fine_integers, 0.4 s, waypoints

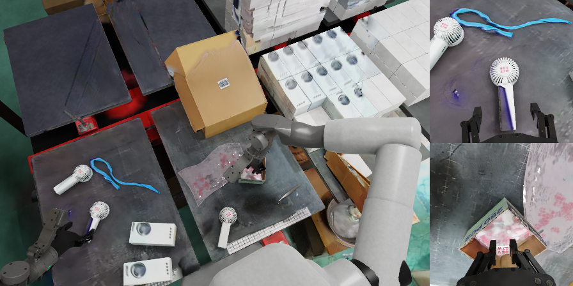R 402 -212 55, -1 5 -100, 94 34 0, 20. L 448 395 79, 48 -43 -76, -66 -75 0, 72. Camera 121 66 1043, 39 -18 -90, -42 -91 0
40199,-21223,5450,-17860,-25373,-459,1970,44768,39474,7855,25623,-9729,9382,7240

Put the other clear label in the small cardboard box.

40261,-21129,3141,-17830,-25370,-439,1910,44748,39470,7856,25617,-9721,9381,7240
